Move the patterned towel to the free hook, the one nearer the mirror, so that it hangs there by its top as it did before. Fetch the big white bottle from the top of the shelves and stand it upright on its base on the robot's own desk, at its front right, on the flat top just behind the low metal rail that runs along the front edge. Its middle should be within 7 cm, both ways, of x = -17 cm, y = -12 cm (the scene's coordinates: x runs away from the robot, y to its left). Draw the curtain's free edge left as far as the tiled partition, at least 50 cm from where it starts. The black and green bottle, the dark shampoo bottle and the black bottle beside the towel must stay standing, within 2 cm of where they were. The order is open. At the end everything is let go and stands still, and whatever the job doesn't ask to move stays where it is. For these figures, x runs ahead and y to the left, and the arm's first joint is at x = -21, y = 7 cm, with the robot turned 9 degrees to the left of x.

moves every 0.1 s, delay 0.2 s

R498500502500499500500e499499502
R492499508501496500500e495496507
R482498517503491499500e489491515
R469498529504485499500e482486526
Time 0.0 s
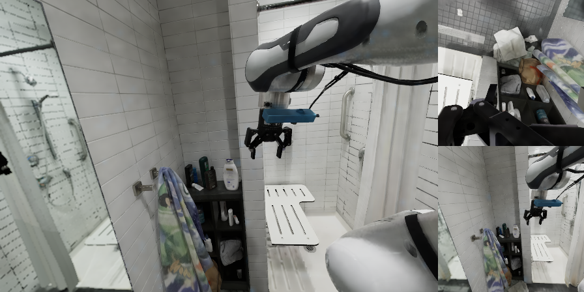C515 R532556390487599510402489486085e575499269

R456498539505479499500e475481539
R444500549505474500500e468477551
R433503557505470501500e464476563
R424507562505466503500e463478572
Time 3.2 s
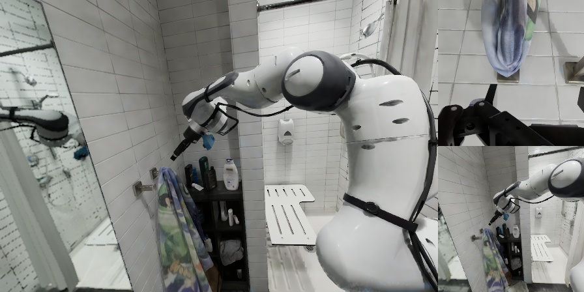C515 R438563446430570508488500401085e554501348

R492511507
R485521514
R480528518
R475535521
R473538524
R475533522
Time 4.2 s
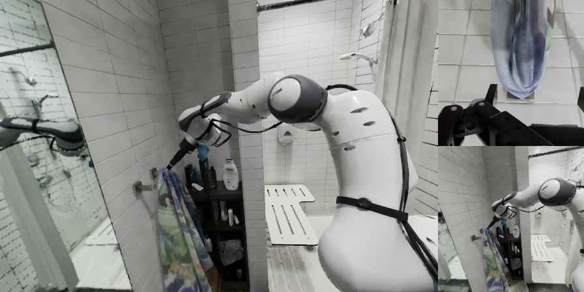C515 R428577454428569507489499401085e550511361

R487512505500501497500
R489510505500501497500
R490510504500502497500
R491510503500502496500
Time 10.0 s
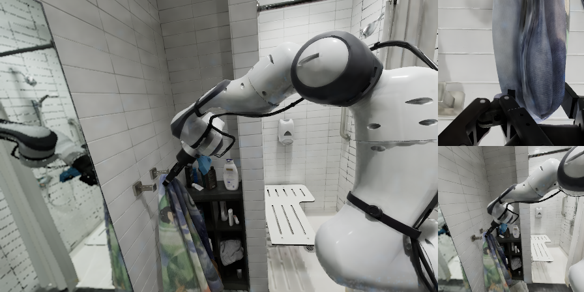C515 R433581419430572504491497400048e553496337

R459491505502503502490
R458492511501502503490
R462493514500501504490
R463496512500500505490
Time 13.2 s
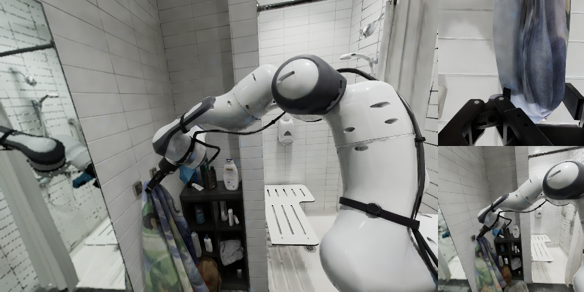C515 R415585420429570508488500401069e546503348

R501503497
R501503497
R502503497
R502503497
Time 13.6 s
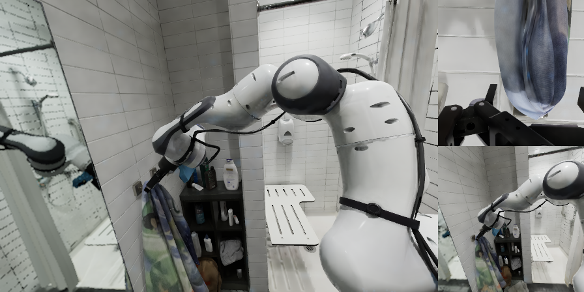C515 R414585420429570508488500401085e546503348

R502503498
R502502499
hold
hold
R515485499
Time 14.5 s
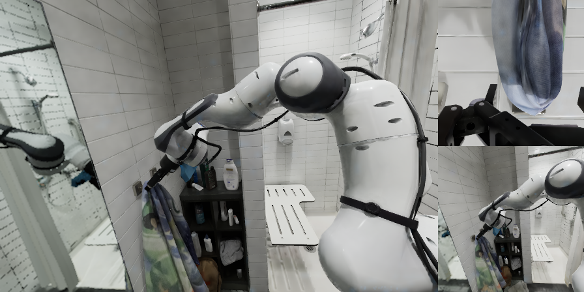C515 R417582419428569506489497401085e548502347

R546483512510493488500
R543492518512491485500
R534499518511492486500
R533502525511491485500
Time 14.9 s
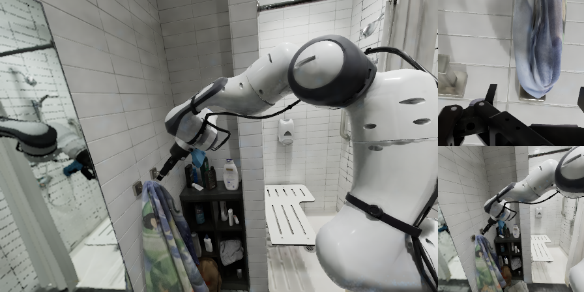C515 R429574423433574506495504400085e552497339

R532502531512489484500
R525500526510491487500
R524500530510490487500
R523502533511488486500
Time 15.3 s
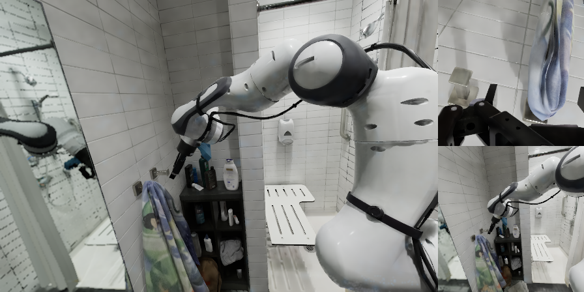C515 R440576429444582509505514401085e553497338

R517502528509490488500
R518503531510489488500
R521504534511487486500
R517503529509490488500
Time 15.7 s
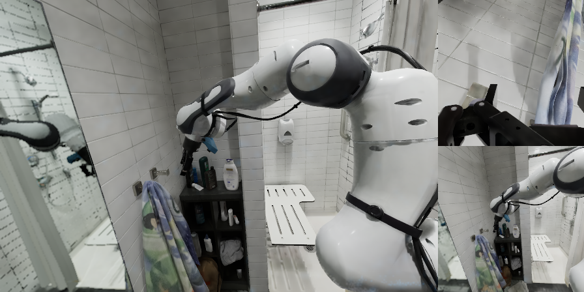C515 R448577437454588512517523404085e554498341

R519503532510489487500
R521503535511488485500
R517502529509490488500
R519502532510489487500
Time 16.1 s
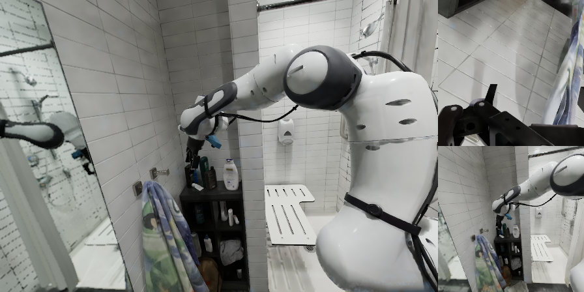C515 R455579445464592517531529409085e554499344

R522503536511488485500
R518502530510490487500
R520502533510490487500
R523503536512488485500
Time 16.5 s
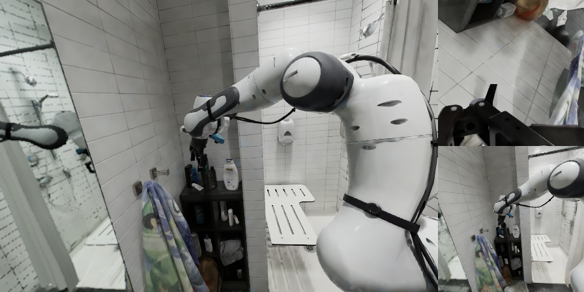C515 R462580453474594522544532416085e554501347

R519502530510491487500
R520502533510490486500
R523502536511489484500
R518500531510490487500
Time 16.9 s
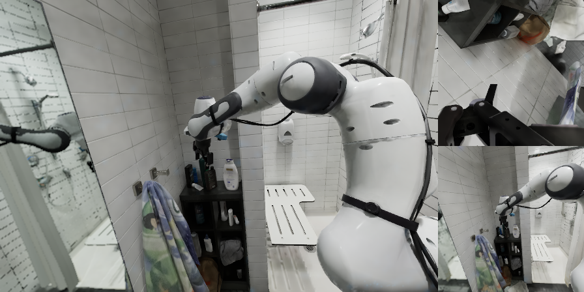C515 R469582461482594529556534424085e554502350

R520501533511490486500
R523501536512488484500
R518500531511490487500
R518500534511490487500
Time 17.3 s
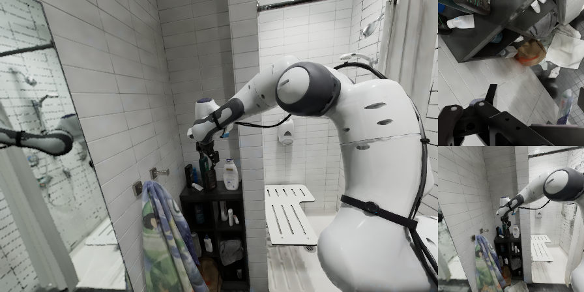C515 R476584469492593536568532434085e554504352

R521501538513488485500
R516499533511490488500
R518500535512489487500
R520500539513488485500
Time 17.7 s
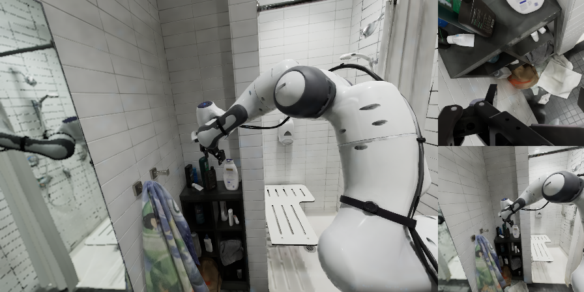C515 R483585477500590545578528444085e554505354

R516499533511490487500
R517500535512489486500
R519500538513488485500
R514498532511490488500
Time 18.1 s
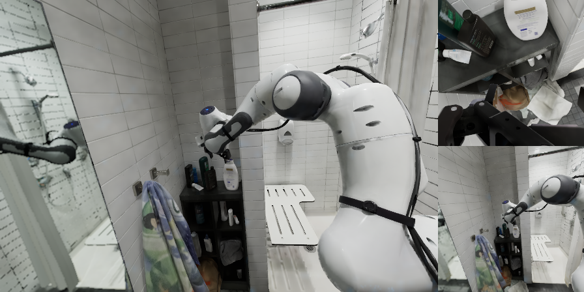C515 R491587486507584554587521456085e554507357

R513502536511489487500
R511502539512489486500
R509503538512489487500
R504505536510490489500
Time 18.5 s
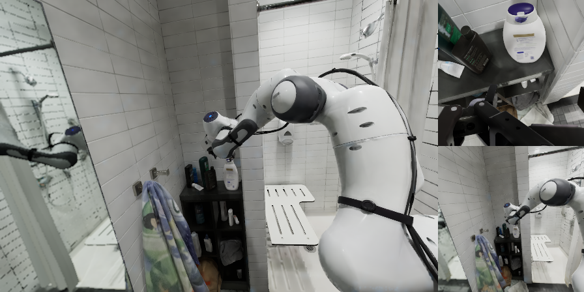C515 R497589493510578562593515466085e554509359

R500504533509492491500
R498502530508493492500
R496500526507494493500
R496498523507495493500
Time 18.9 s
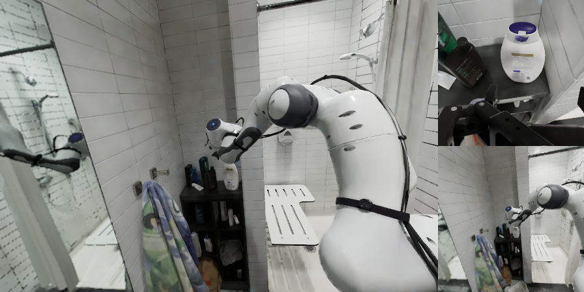C515 R501592501512572568596508474085e554513363

R496497521506495494500
R496496519506495494500
R496496518506495495500
R496496518506496495500
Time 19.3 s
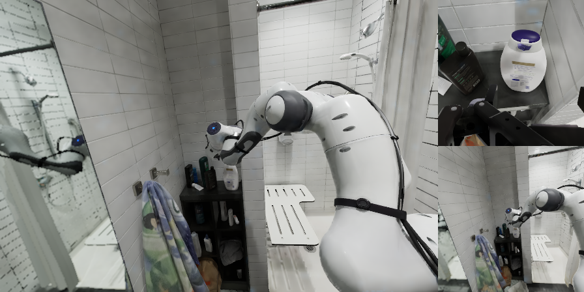C515 R501594506513570571597504478085e553516366

R496496516505496495500
R495495514505497496500
R494494511504497497500
R495494510504497497500
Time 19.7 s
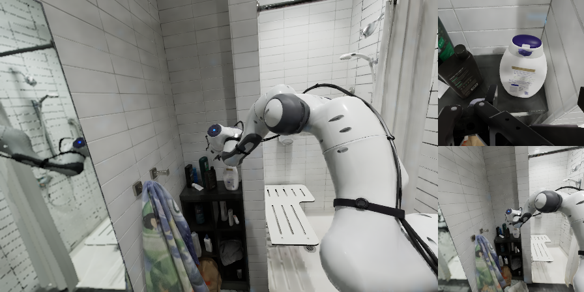C515 R502595508513568572598502480085e552517367

R495493509504498497500
R495493508504498497500
R495495507503498498500
R496497505
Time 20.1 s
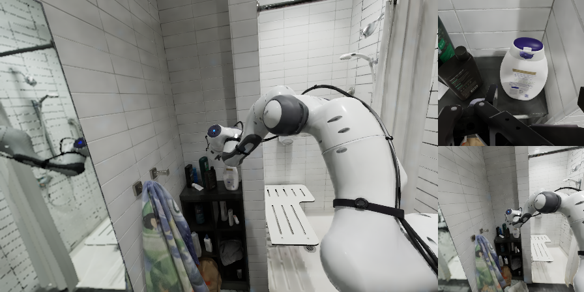C515 R501594509514567573598501481085e552518368

R499499503
hold
hold
hold
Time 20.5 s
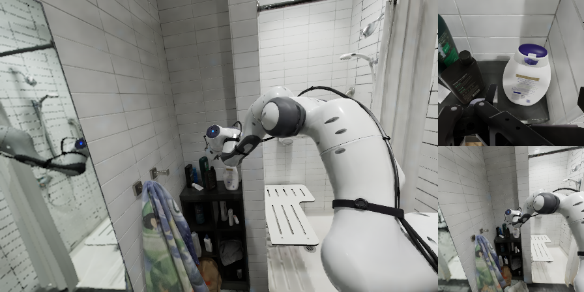C515 R500593511513565575598500483085e551519368

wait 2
R502507512503506500494
R504514525505511499494
R503515524505510499494
R501520531506512499500
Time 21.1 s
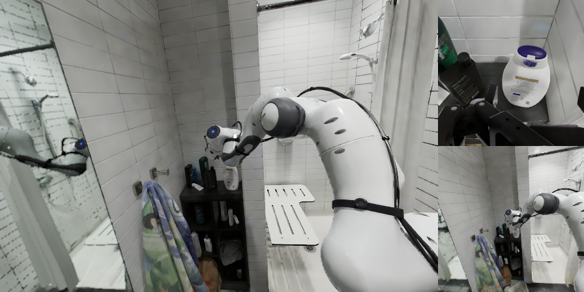C515 R502594513516563576598500479079e550521370

R502521536507514498500
R502514530506512499500
R502515531506510499500
R504514530505509499500
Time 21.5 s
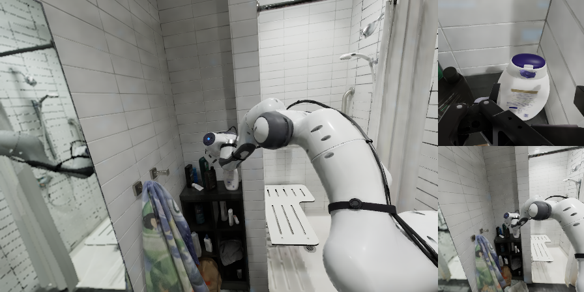C515 R503600521526559577595499469078e545530375

R506510526504508499500
R506509524503506500500
R506509521502504500500
R507508518501503500500
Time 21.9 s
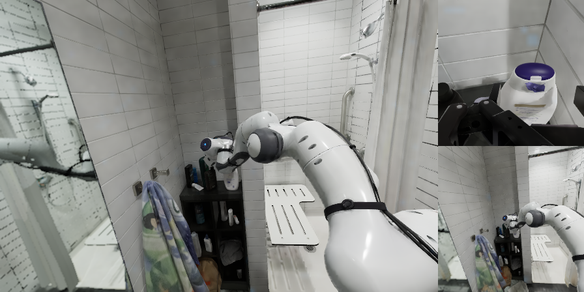C515 R503604527530556577593499464078e542540379

R506505513
R505505510
R505504509
R505505508
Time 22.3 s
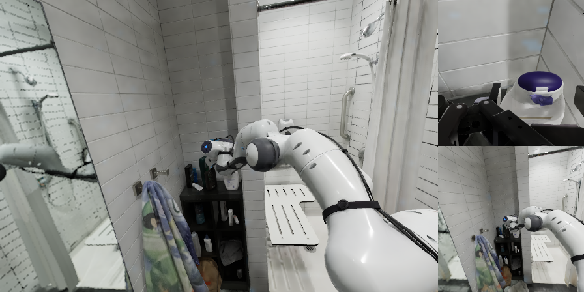C515 R505607532531554578592501462078e541548381

R505506508
R506507508
R505507507
R504506504498502500500
